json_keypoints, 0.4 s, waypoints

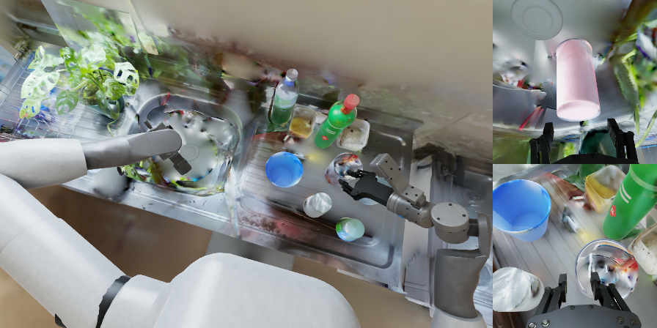R 391 -195 250, 41 62 -67, 86 -50 6, 31. L 391 427 167, 30 47 -83, -85 53 0, 71. Camera 141 38 923, 30 8 -95, 27 -96 0
{"right": {"points": [342.3, -269.8, 330.6, 369.3, -182.7, 248.6, 413.2, -208.3, 251.7]}, "left": {"points": [355.0, 370.1, 266.5, 352.4, 451.0, 167.0, 429.4, 402.7, 167.2]}}

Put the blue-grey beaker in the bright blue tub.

{"right": {"points": [355.7, -249.9, 308.4, 382.5, -162.7, 226.5, 425.6, -187.7, 229.2]}, "left": {"points": [355.0, 370.0, 266.5, 351.7, 451.2, 167.0, 429.9, 402.1, 167.1]}}
